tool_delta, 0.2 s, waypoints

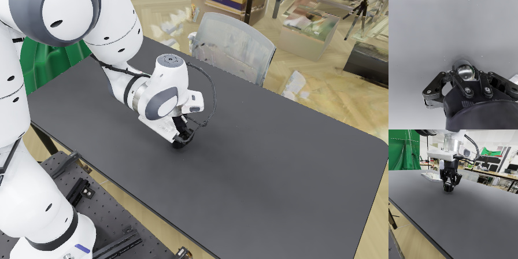R -62 798 606, 0 100 0, -76 0 65, 53. Camera 828, 0 77 63, 100 0 0

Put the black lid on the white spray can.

R490516443500499500460
